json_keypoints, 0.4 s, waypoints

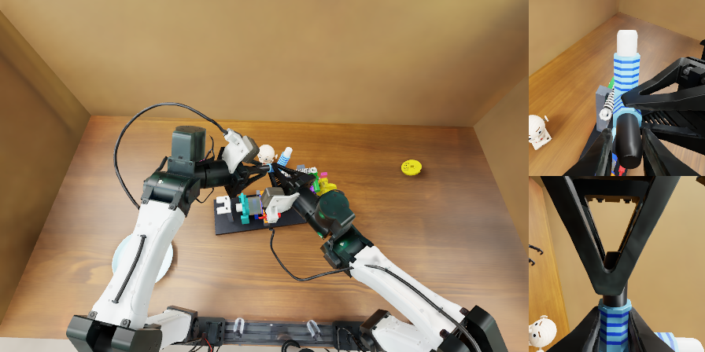R 347 25 325, 76 65 0, 30 -34 89, 20. L 341 60 337, 37 -82 -43, -88 -46 12, 22. Camera 12 40 895, 49 1 -87, 3 -100 0
{"right": {"points": [256.0, -53.8, 325.0, 341.0, 31.3, 306.6, 352.9, 17.7, 342.6]}, "left": {"points": [296.3, 159.4, 388.3, 322.1, 50.8, 339.5, 359.4, 70.1, 334.5]}}

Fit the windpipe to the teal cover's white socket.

{"right": {"points": [256.0, -53.8, 324.9, 342.6, 29.6, 311.4, 351.3, 19.5, 338.0]}, "left": {"points": [294.3, 159.5, 391.6, 328.8, 55.0, 342.4, 349.5, 65.7, 339.8]}}
